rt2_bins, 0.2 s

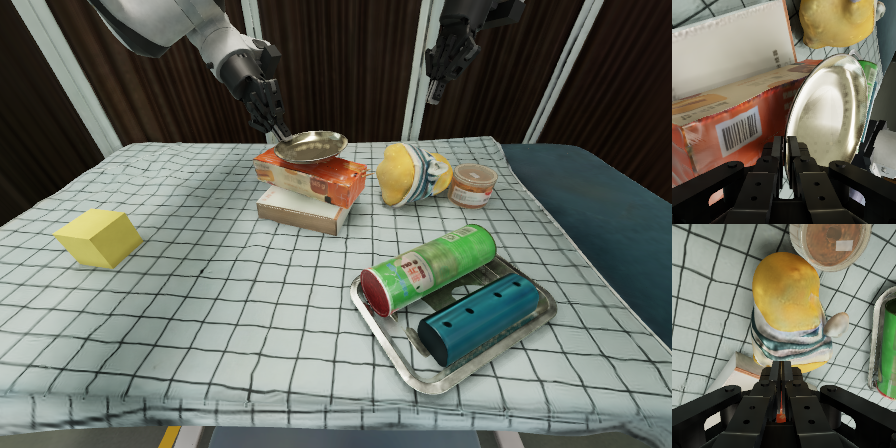R 649 -150 207, -28 24 -93, -91 -37 18, 1. L 602 144 142, -45 -60 -67, -39 -54 74, 4. Camera 86 -2 340, 77 6 -64, 7 -100 -2

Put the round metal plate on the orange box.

0 129 129 128 128 128 129 255 128 128 129 128 128 128 255
